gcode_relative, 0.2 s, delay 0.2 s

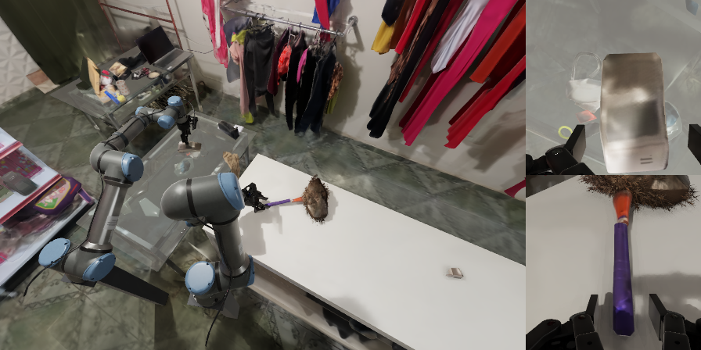R 455 -498 38, 27 -74 -61, -94 -34 1, 48. L 854 93 33, 0 0 -100, -98 -18 0, 88. Camera -160 -572 1163, 58 9 -81, 16 -99 0

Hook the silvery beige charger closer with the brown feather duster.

T1 G91 G1 X0.3 Y-0.5 Z-2.9
